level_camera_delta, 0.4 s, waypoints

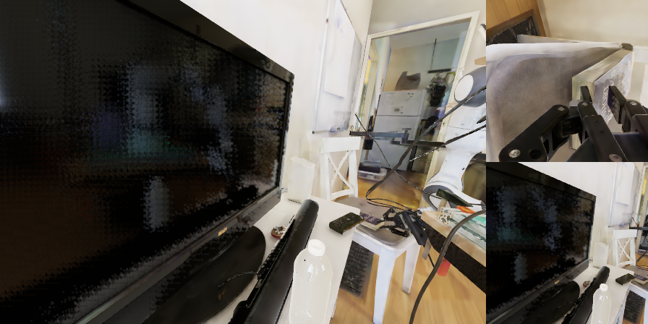R 704 498 795, -41 60 68, -32 -80 51, 25. Camera 403, 1 24 97, 100 -3 0

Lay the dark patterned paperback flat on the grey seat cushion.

R497510511503498502501
